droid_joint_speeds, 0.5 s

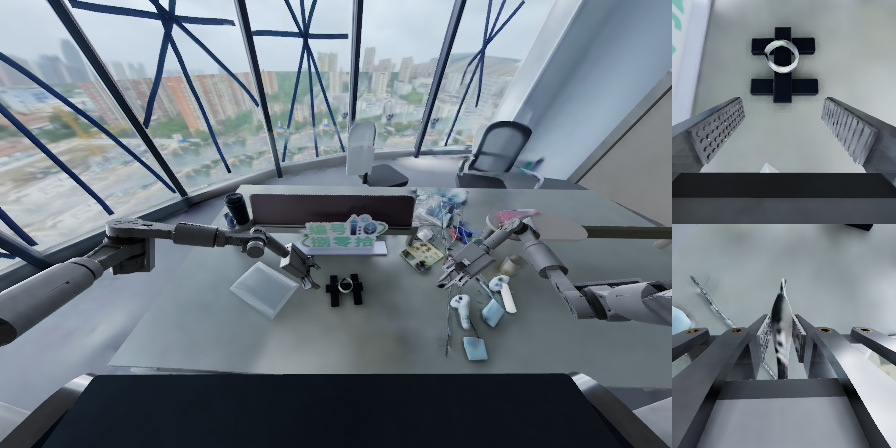R joints -76 64 108 -56 63 107 -128, 461 -455 97, -22 51 -83, 92 39 0, 23. L joints 25 71 -7 -86 -75 37 11, 475 71 116, 4 -51 -86, -100 -6 -1, 78. Torso joints 200. Base. Camera 58 -2 811, 73 0 -68, 0 -100 0

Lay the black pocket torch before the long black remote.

[-0.02, -0.05, 0.06, -0.18, 0.06, 0.13, 0.14, 0.77, 0.00, 0.00, 0.00, 0.00, 0.00, 0.00, 0.00, 0.01, 0.000, 0.000, 0.000, 0.000]
